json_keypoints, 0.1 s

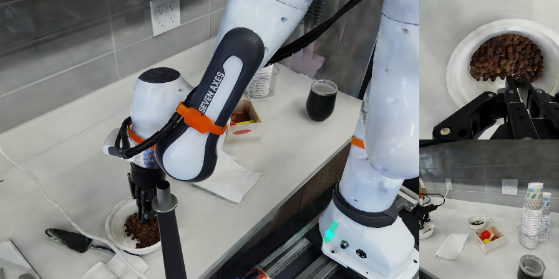R 293 366 72, 2 18 -98, -100 7 -1, 8. Camera -197 602 745, 58 -50 -65, -64 -77 2
{"arm": {"points": [290.4, 344.5, 190.5, 306.8, 365.3, 72.6, 278.7, 367.3, 72.4]}}

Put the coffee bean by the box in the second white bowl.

{"arm": {"points": [297.2, 350.1, 166.1, 308.1, 372.6, 48.2, 287.8, 373.1, 48.2]}}
